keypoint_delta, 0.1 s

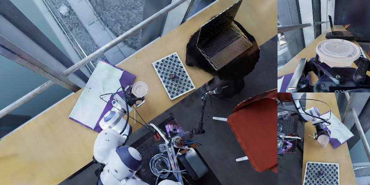R 35 1309 227, 70 8 71, 71 0 -70, 87. Camera 1430, 1 99 15, 100 -1 0

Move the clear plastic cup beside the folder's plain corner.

R457492476477500511495500518
